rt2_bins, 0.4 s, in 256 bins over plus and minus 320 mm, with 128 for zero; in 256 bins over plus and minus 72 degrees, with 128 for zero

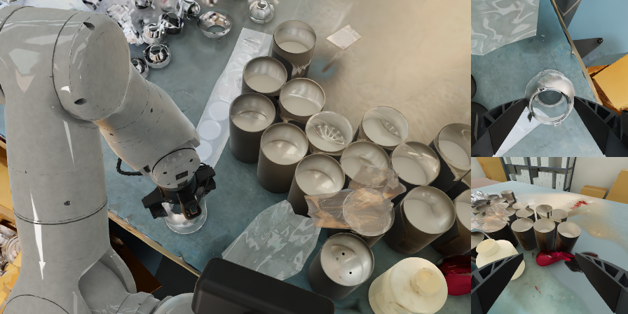R 255 -422 245, 76 29 -58, 36 -93 1, 89. L 273 226 66, 0 0 -100, -76 65 0, 85. Camera -2 1 989, 41 16 -90, 36 -93 0

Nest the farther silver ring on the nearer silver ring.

0 128 128 128 128 128 128 2 128 128 124 128 128 128 26
